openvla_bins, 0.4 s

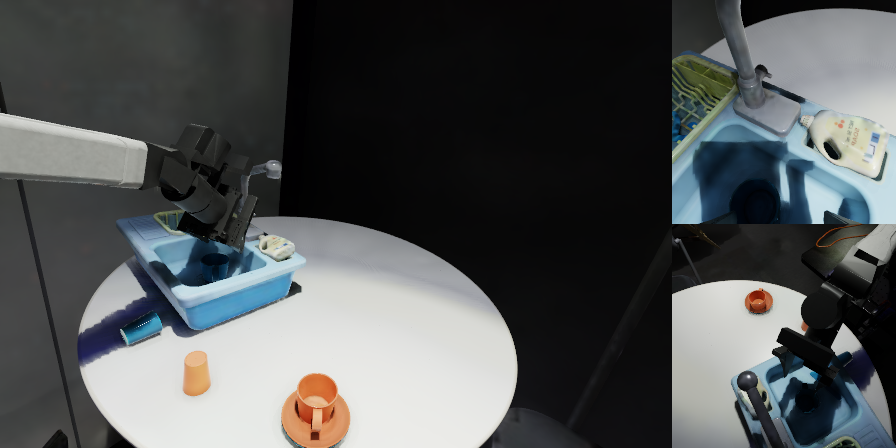R -223 40 648, 9 31 95, 95 26 -18, 73. Camera 431, 13 -92 -36

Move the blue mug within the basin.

128 128 130 128 127 128 253
